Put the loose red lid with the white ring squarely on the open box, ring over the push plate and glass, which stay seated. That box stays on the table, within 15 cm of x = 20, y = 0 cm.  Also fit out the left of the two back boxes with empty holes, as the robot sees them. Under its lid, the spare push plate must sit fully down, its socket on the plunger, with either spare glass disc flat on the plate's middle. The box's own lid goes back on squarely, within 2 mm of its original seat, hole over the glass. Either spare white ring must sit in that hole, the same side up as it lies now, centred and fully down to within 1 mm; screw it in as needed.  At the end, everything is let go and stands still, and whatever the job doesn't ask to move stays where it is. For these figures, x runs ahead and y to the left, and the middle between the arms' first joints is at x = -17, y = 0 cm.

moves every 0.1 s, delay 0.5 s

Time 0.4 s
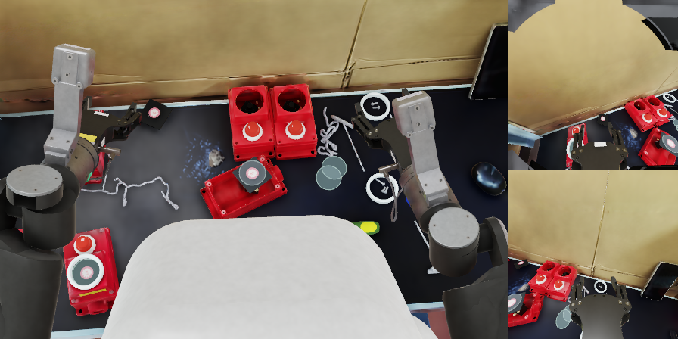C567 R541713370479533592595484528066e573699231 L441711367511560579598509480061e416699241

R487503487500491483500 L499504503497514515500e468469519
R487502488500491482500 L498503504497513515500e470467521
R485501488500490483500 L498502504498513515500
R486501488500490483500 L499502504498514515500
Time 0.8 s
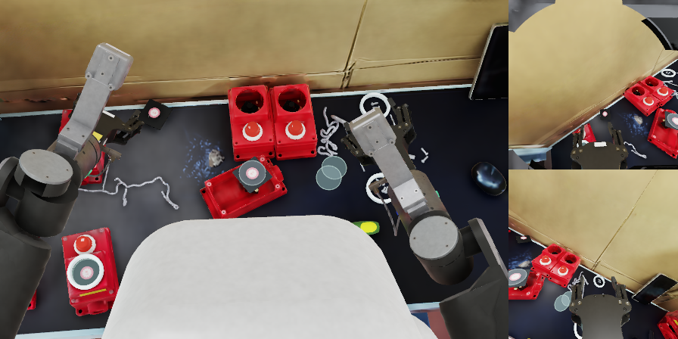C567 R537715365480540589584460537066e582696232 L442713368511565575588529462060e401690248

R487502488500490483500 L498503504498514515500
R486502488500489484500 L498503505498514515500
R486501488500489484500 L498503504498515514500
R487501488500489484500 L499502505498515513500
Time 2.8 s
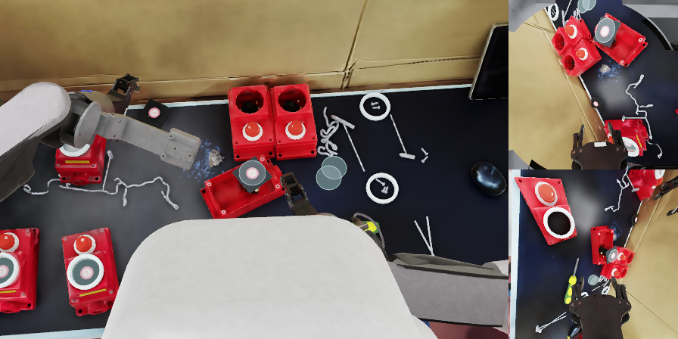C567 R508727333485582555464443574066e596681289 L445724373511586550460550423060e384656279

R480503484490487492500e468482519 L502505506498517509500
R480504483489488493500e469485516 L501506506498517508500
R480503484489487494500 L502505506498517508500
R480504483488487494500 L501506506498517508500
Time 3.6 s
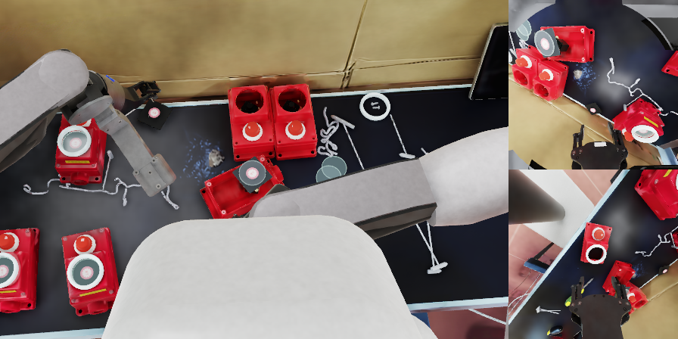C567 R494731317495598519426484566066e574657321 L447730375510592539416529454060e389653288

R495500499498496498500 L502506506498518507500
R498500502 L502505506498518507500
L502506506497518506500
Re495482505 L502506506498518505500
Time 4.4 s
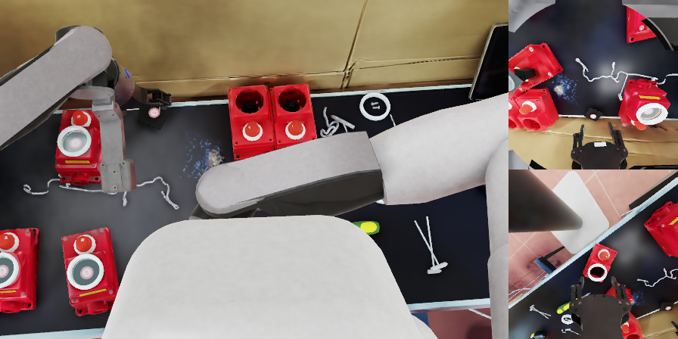C567 R486733310500600500415500553066e563652325 L448735378510595528401511498060e396651297

Re493478504 L501504504498514504500e512487513
Re492475504 L501503504499511503500e510484512
R501499505 L498501505500509503500
L499502504499509503500
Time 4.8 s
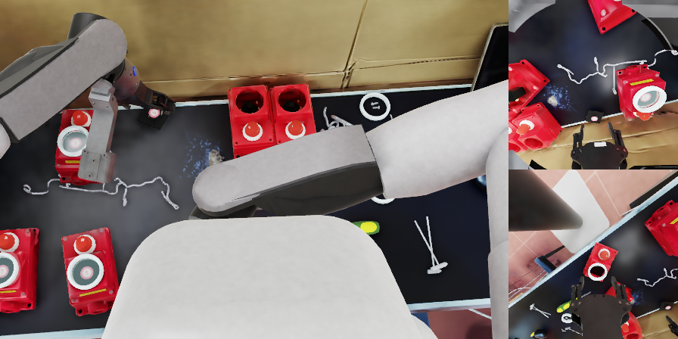C567 R486733310500600501415500553066e561648327 L450738380510597523403504523060e401650302

L500501502499505502500
Re496488501 L500499502
Re497489501
R500499502
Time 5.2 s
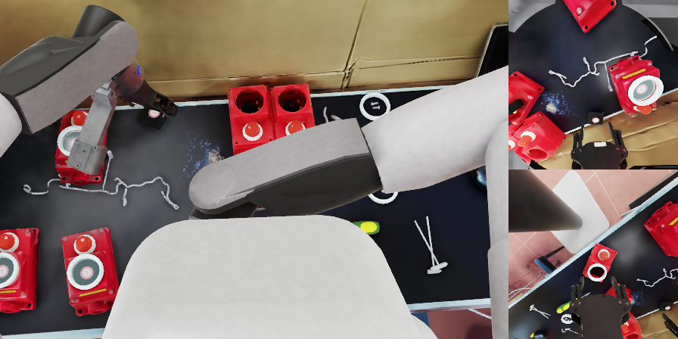C567 R486733310500600501415500553066e560643327 L450740380510598520408501539060e405646306

R500500500
hold
hold
hold
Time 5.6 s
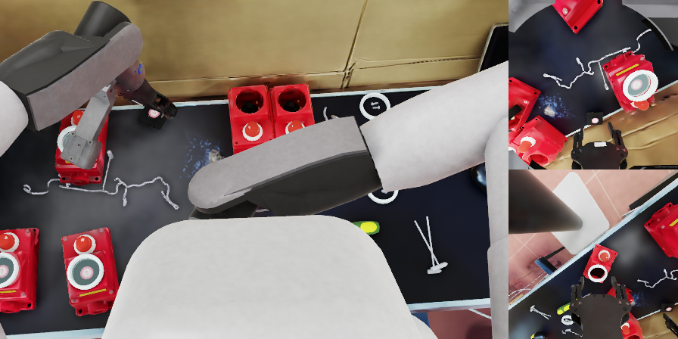C567 R485733309500600500415500553066e559642328 L450740381509598518410500544060e407645308

hold
hold
hold
R499508500
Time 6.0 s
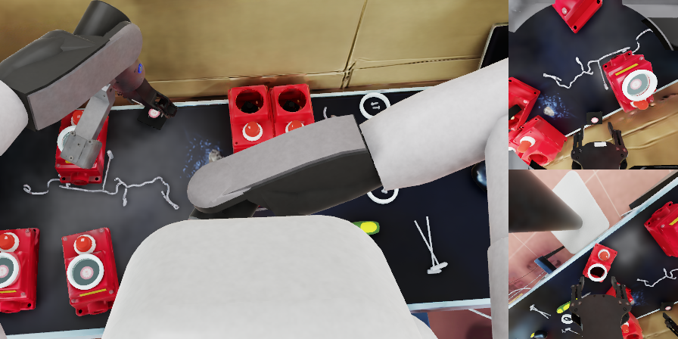C567 R486733310500600500415500553066e559641328 L450740381509598518410500544060e407645308

R497515500
R499517498
R500515498
R500510498
R500506498e496498500
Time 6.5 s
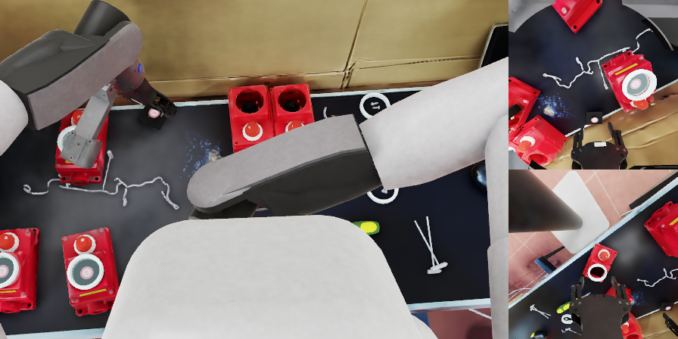C567 R485734310500600500415500553066e559641328 L450740381509598518410500544060e407645308

R500502499e497496501
hold
R500500501500500500474
R500500500500500500474
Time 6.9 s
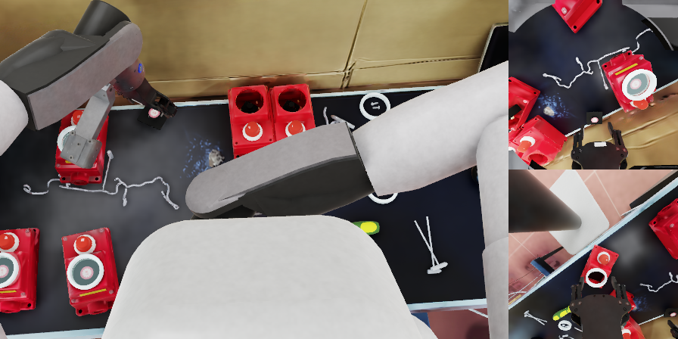C567 R485739310500600501415500553066e557643328 L450740381509598518410500544060e407645308

R500500500500500500484
R500500500500500500489
R500500500500500500489
R500500500500500500489
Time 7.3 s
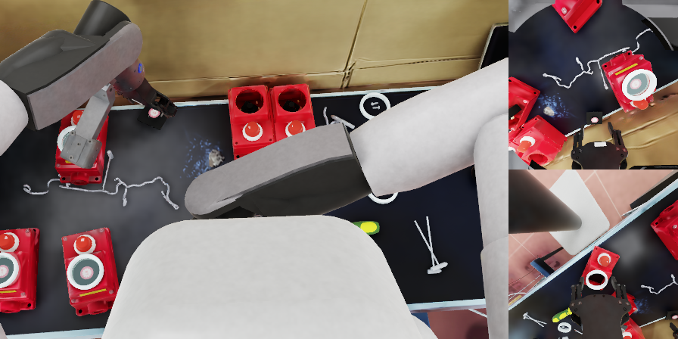C567 R485740310500600500415500553061e557643328 L450740381509598518410500544060e407645308

R500487500
R500474500
R500462511
R503456521500498501490
R504466531e513464499
R505478536502499501490e511469498
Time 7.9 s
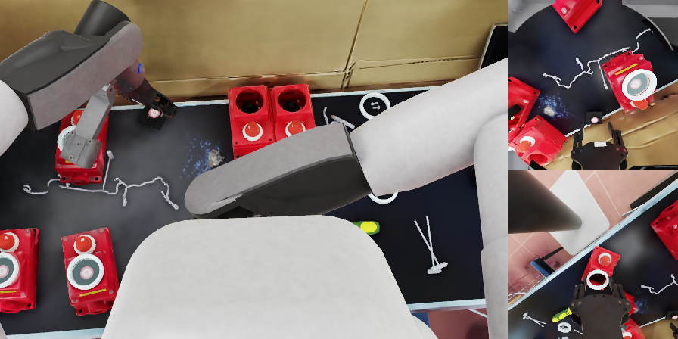C567 R485740309501600500415500553052e557642328 L450740381509598518410500544060e407645308

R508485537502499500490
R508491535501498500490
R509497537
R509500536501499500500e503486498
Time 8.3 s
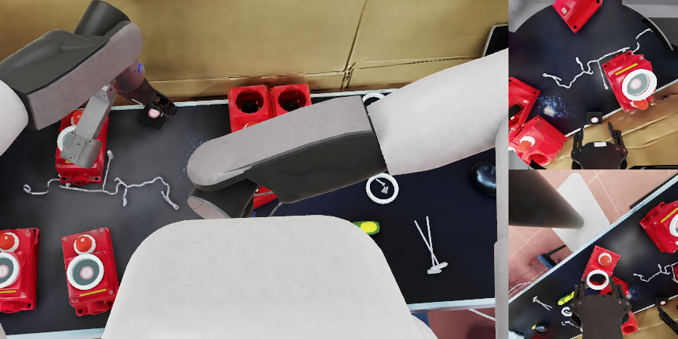C567 R486726313500600498414501551052e561634328 L450740381509598518410500544060e407645308

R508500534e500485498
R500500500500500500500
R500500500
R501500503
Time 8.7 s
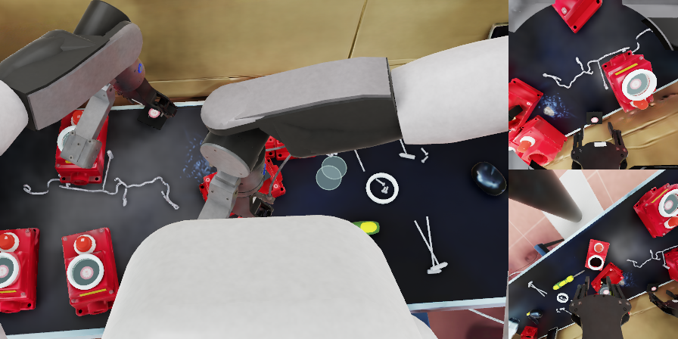C567 R489721327500600500412500548041e564625327 L450740381509598518410500544060e407645308

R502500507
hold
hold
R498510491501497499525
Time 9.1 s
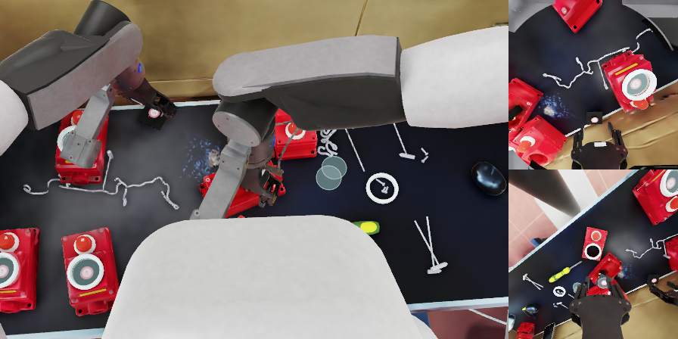C567 R491721334500600499412500548041e565622326 L450740381509598518410500544060e407645308

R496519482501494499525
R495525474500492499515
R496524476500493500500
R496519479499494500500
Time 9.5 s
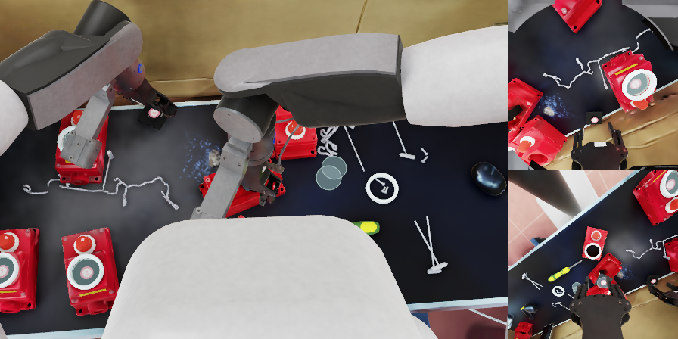C567 R492721335499600499412500547041e565622327 L450740381509598518410500544060e407645308

R498517486499496499500e488504501
R498516491e490504501
R499514494500498499500
R499511495
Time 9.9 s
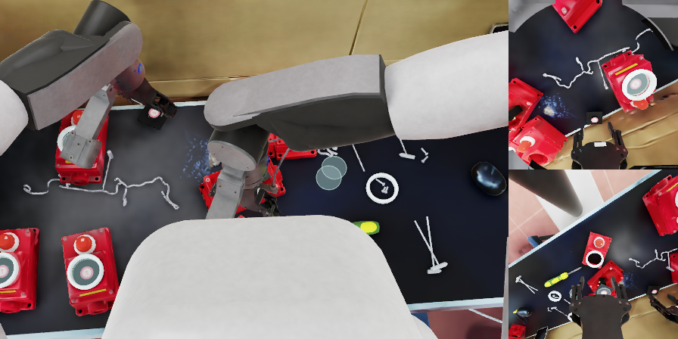C567 R490729328500600501408499539065e561625327 L450740381509598518410500544060e407645308

R500509496
R500509499
R500509500
R500508499
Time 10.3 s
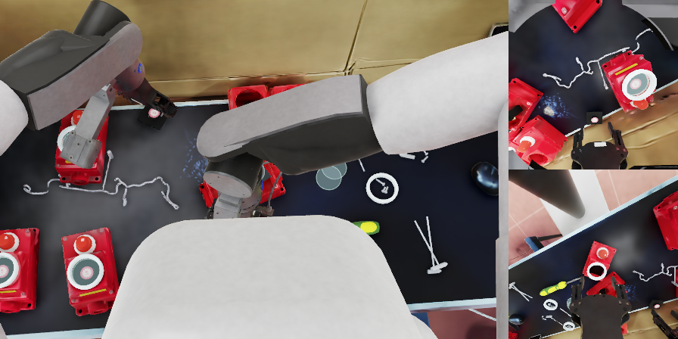C567 R489734325501600501407500536065e558627328 L450740381509598518410500544060e407645308

R499507499
R499505499
R500504499e503507500
R500502499e503506500
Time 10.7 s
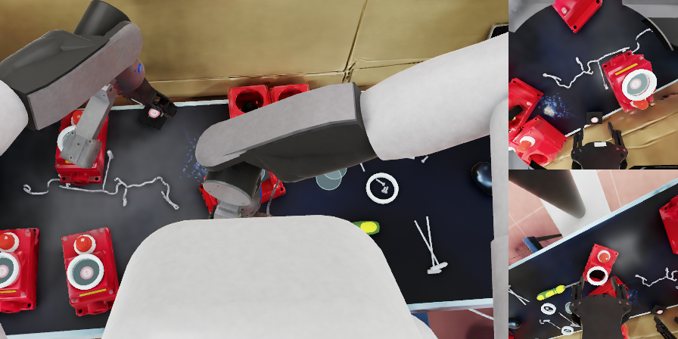C567 R489738324501600501406501535065e557629328 L450740381509598518410500544060e407645308

hold
R499500500500500501475
R499500500500500501475
R500500499500500500484
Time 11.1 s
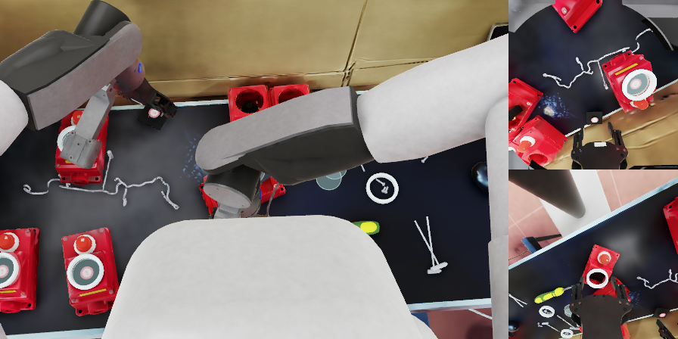C567 R489740324501600501406501535065e556631328 L450740381509598518410500544060e407645308

R500500499500499500489
R500500499500499500489
R500500499500500500489
R500500500
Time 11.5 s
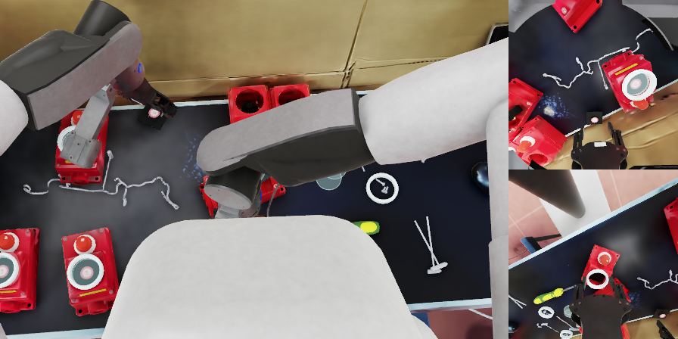C567 R489740324501600501406500535054e557632328 L450740381509598518410500544060e407645308

hold
hold
hold
R499487500
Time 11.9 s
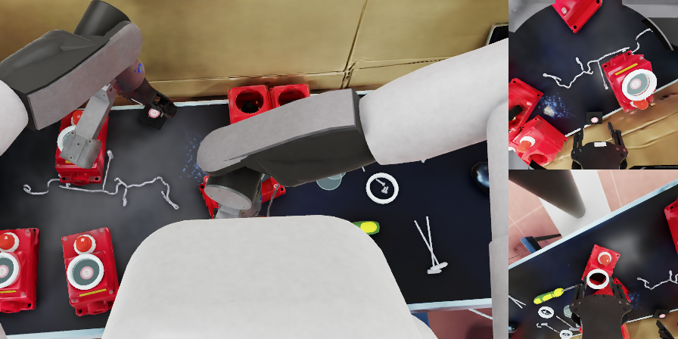C567 R489740324501600501406500535052e557632328 L450740381509598518410500544060e407645308

R499473500
R498461503
R499457504
R500462514501502501490
R502469524501505501490
R505484533501508500490
R506495538501509500490e503490498
R506500528500507500490e499490498
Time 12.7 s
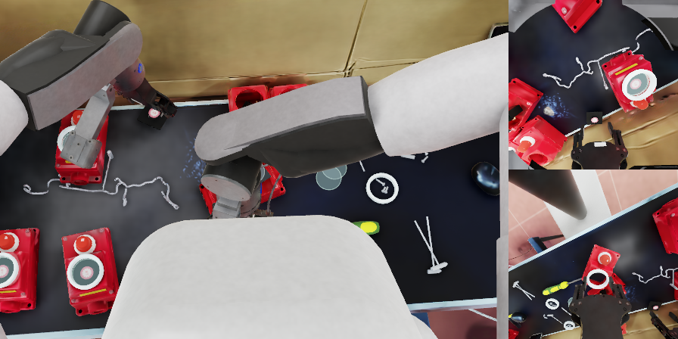C567 R489730322501600500406501535052e559627328 L450740381509598518410500544060e407645308

R506500527501505500490
R504500525501505500490
R504500524501506499490
R504501518500505499490
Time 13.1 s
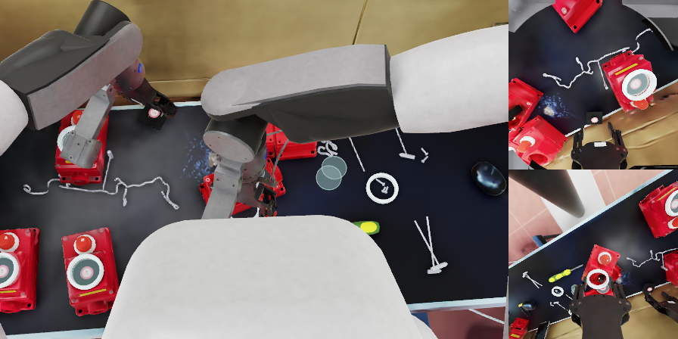C567 R490720331501600499409501541052e563621327 L450740381509598518410500544060e407645308

R502501509
R502501507499502500490e495491499
R502500509e494490498
R503498514502502499490
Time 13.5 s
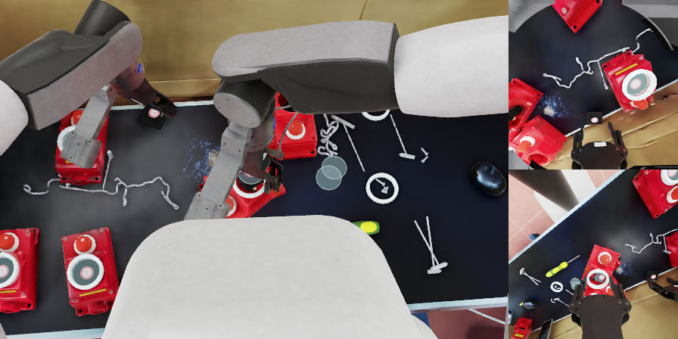C567 R493721343501600500413501550052e563619326 L450740381509598518410500544060e407645308

R502499511
R501499509501502500490
R502499509500502500490
R502500508500502500490
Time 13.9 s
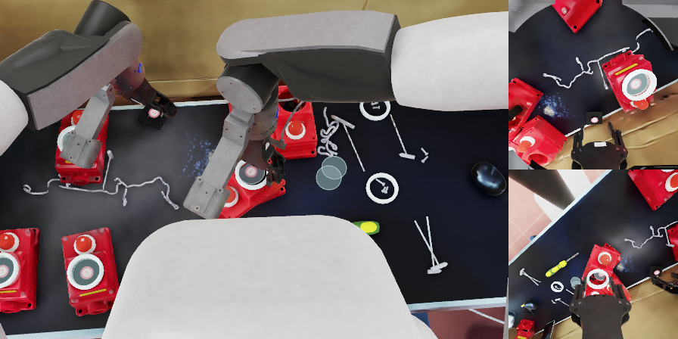C567 R494721345501600498415502552052e562619326 L450740381509598518410500544060e407645308

R501501505e496493499
Re496492498
R501498503
R500498503
